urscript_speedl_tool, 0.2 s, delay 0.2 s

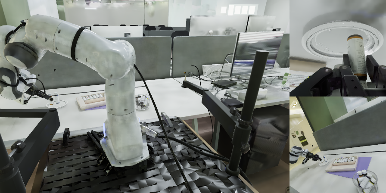R -627 470 1103, 42 71 57, -80 0 60, 23. Camera 525, 0 38 93, 100 0 0

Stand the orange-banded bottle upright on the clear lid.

speedl(in_tool([0.000, 0.000, 0.000, 0.00, 0.01, 0.01]), a=5)
rq_move(255)
